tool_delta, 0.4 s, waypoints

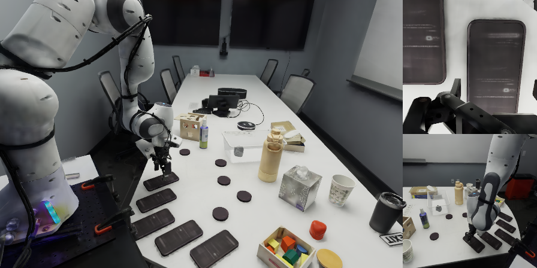R -172 612 829, -8 100 -5, -57 -1 82, 88. Camera 653, 1 43 90, 100 -3 0

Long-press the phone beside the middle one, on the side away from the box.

R497501501500500500501
